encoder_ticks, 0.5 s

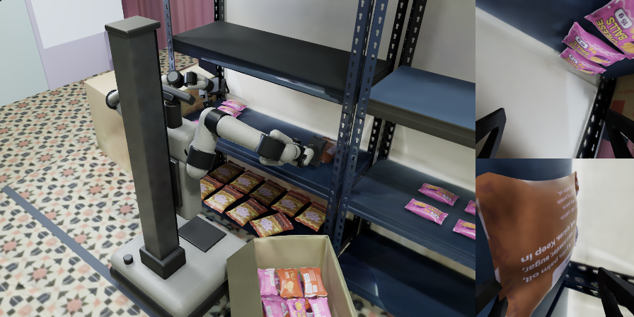R joints -62 88 -78 -115 -1 17 10, 482 -360 610, 91 -1 -40, 40 -2 91, 73. L joints 50 108 120 -141 8 -5 -77, 393 148 755, 77 1 -64, -32 87 -37, 89. Camera -892 -1052 1592, 63 53 -56, 65 -76 0
1344,3049,1163,740,2042,2244,2161,73,2613,3281,3408,441,2142,1993,1168,89

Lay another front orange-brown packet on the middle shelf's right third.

1219,3397,1070,578,1951,1954,1944,90,2613,3281,3408,441,2142,1993,1168,89
